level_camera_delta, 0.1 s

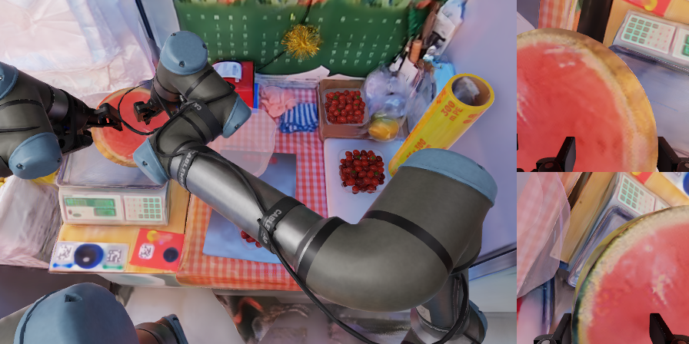R -233 747 518, -37 91 18, -82 -23 -52, 68. L -357 747 471, 20 94 27, -93 27 -24, 69. Camera 979, 1 90 44, 100 -1 0

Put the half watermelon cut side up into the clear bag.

R507483498500499502499 L518486504501501500499
